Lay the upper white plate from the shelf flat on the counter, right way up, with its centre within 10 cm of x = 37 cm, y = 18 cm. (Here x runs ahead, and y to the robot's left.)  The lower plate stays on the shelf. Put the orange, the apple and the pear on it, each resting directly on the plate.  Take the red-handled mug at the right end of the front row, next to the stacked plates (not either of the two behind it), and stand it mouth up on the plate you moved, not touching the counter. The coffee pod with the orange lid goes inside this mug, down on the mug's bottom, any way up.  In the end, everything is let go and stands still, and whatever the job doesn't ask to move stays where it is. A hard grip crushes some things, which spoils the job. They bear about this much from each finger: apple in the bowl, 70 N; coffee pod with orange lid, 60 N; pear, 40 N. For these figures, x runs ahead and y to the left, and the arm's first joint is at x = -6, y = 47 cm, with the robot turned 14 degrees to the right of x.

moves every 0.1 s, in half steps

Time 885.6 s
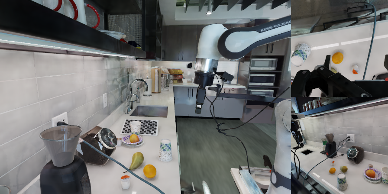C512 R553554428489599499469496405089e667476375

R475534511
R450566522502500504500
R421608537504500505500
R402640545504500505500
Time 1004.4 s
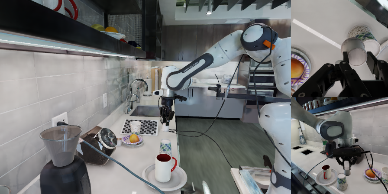C512 R530596505495600497540499408036e617483437

R500518301506506490490e496430396
R502520309508506491490
R502522314508508491490
R501522318508508491490
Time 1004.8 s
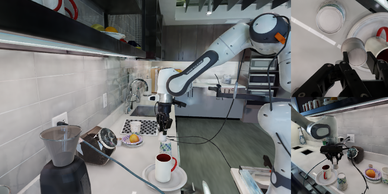C512 R521598471496600495541497409036e616475425

R500522320510508490490
R507520349510508490490
R510522374512508491490e479470416
R520518426511506493490e487480442
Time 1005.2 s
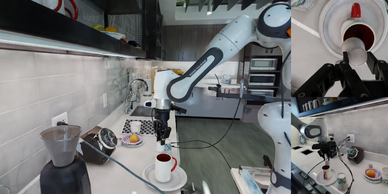C512 R517599447498600497540498409036e612471414

R526518467508506493490
R531516495506508494490
R531516506505508496490
R528516504505506496490
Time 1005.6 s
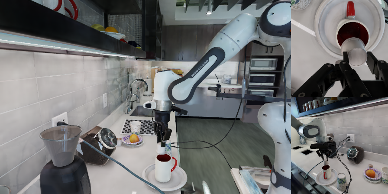C512 R517599445498600498539499408036e612470412

R524516498505506496490
R521514496505504496490
R514508499505502496490
R508502502
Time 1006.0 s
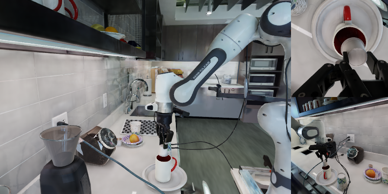C512 R520601444500600499537499407036e612470411

R502500504
R500498504
hold
hold
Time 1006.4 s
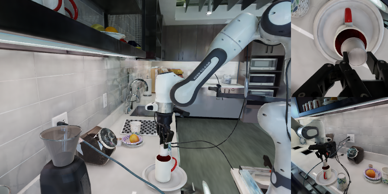C512 R520601445501600500537500407036e612469410

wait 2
R496522500
R493544500
R490564497
R489578487494500503490
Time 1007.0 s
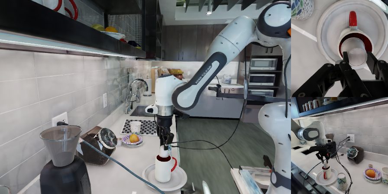C512 R521605447501600504538503407036e611471414

R488582484491500504490
R488582484489500503490
R499582481489500498490
R495574485491502499490
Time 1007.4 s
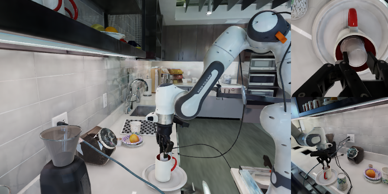C512 R521616446501600503538502408036e609476423

R490564490493502500490
R487558495
R485540498
R487526499
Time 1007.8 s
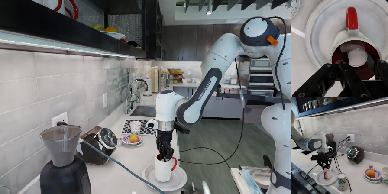C512 R521623445500600501538501407036e607479428

R487516499
R488510500
R490508501
R490508501
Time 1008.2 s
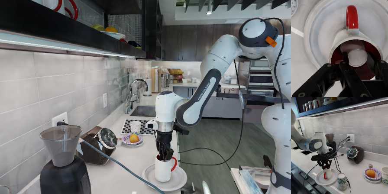C512 R520623445500600501538500407036e606480429

R492506502
R494504503
R496502502e504508514
hold
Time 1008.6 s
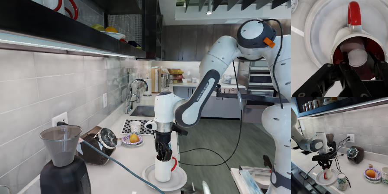C512 R519624445500600500537500407036e605481430

hold
R504498500
R506496501
R506496501
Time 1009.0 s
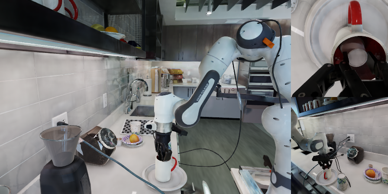C512 R519625445500600500537500407036e605482431

R504496500
R503498499
hold
hold
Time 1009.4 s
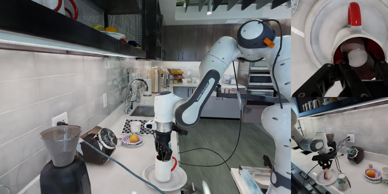C512 R519624445500600500537500407036e606482431

hold
R503500499500500500514
R503500499500500500506
R503500499500500500506
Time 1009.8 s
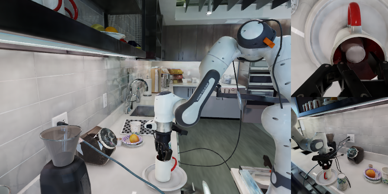C512 R519624445500600500537500407042e606482431

hold
hold
hold
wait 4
R501478498
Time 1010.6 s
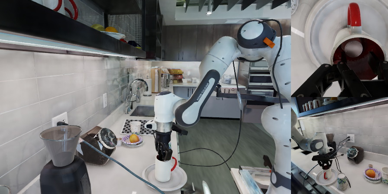C512 R519624445500600500537500407042e606481431

R501454498
R503430499
R505412503
R508382502
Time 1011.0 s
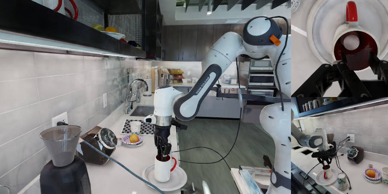C512 R517615444499600497536498407042e610478427

R512360503504496498500
R519368504507496495500e530432365
R526388508510494494500e524446378
R525438505508496493500
